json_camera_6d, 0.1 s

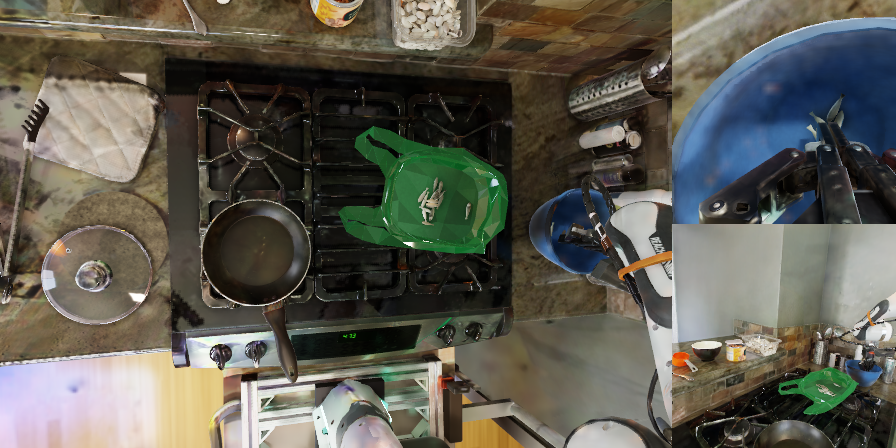R 551 37 849, -20 2 98, -91 -39 -18, 4. Camera 770, 21 1 -98
{"arm": {"position": [0.551, 0.037, 0.849], "rotation": [-0.374, 0.923, -0.097, -0.905, -0.385, -0.178], "gripper": 0.004}}

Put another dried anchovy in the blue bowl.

{"arm": {"position": [0.552, 0.026, 0.866], "rotation": [-0.381, 0.922, -0.072, -0.900, -0.387, -0.199], "gripper": 0.000}}
